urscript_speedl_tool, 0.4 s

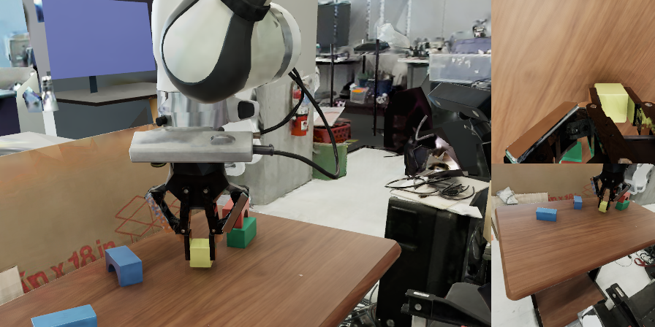R -60 290 682, 2 100 3, -100 2 5, 29. Camera 315, 0 24 97, 100 0 0

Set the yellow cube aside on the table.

speedl(in_tool([0.000, 0.001, -0.001, 0.00, 0.00, -0.01]), a=5)
rq_move(254)
